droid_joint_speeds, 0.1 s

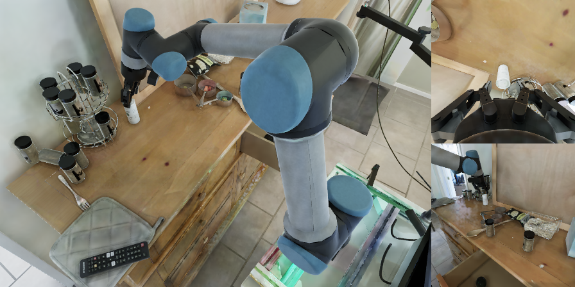R joints -182 -68 89 -126 -80 146, 690 148 402, 26 16 -95, -54 84 0, 60. Camera 3 480 1054, 42 -46 -78, -73 -68 0

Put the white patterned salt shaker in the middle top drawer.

[0.02, 0.10, 0.00, -0.10, 0.00, 0.02, 0.30]
